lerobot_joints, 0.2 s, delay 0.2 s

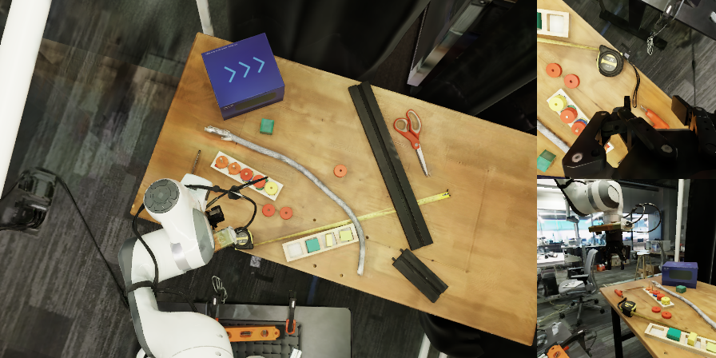R joints 5 -8 17 -139 -1 123 -5, 406 153 171, -11 -12 -99, -45 89 -5, 55. Camera 332 -14 1374, 17 1 -99, 6 -100 0
{"j1.pos": 5.0, "j2.pos": -8.3, "j3.pos": 17.1, "j4.pos": -139.0, "j5.pos": -1.0, "j6.pos": 123.3, "j7.pos": -5.0, "grip.pos": 67}

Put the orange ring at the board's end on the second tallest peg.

{"j1.pos": 3.1, "j2.pos": 3.5, "j3.pos": 14.9, "j4.pos": -129.5, "j5.pos": -4.5, "j6.pos": 128.3, "j7.pos": -20.7, "grip.pos": 67}
